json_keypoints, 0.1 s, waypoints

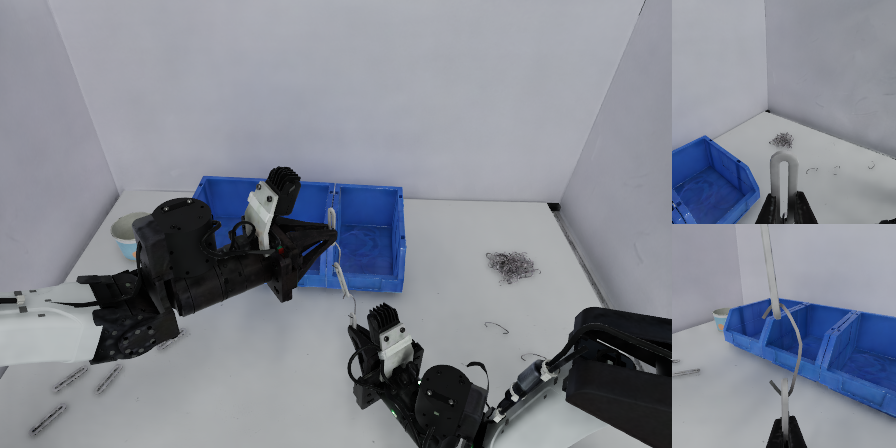R 269 -29 153, 83 56 -1, 56 -83 1, 3. L 295 19 324, 58 -81 -5, -82 -58 1, 12. Camera -133 0 706, 76 1 -65, 2 -100 2
{"right": {"points": [169.6, -96.4, 154.3, 262.3, -19.4, 152.5, 275.4, -38.7, 152.9]}, "left": {"points": [225.4, 116.9, 329.9, 281.5, 9.8, 323.8, 307.9, 28.5, 323.3]}}

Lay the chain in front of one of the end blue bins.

{"right": {"points": [156.8, -97.3, 162.0, 249.8, -21.0, 156.3, 261.2, -37.5, 155.9]}, "left": {"points": [232.8, 136.8, 319.9, 291.4, 31.7, 309.2, 314.6, 48.8, 306.9]}}
